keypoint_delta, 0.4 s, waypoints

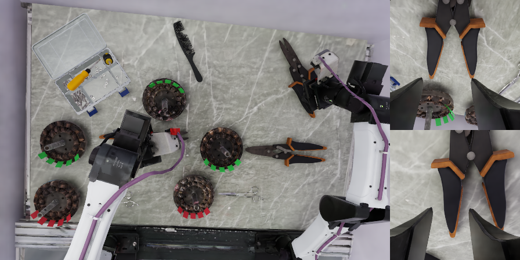R 432 741 32, -17 94 29, 86 0 50, 46. L -130 686 -118, 7 100 -1, 27 -3 -96, 62. Camera 804, 8 99 -11, 100 -8 0

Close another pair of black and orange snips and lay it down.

R501501500503499502495499498 L597530503514499503526495515
